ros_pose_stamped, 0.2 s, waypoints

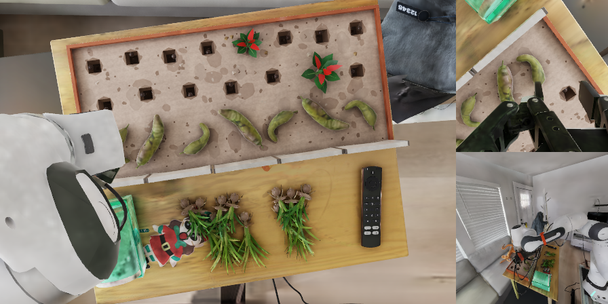R 571 285 140, 0 0 -100, 52 86 0, 42. Camera 602 102 777, -6 -5 -100, 0 -100 5
pose: {position: {x: 0.5706, y: 0.2849, z: 0.1401}, orientation: {x: 0.269, y: 0.963, z: 0.001, w: 0.001}}
gripper: {position: 0.0424}

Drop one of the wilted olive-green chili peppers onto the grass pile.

pose: {position: {x: 0.5710, y: 0.2829, z: 0.1395}, orientation: {x: 0.264, y: 0.964, z: 0.002, w: 0.002}}
gripper: {position: 0.0427}
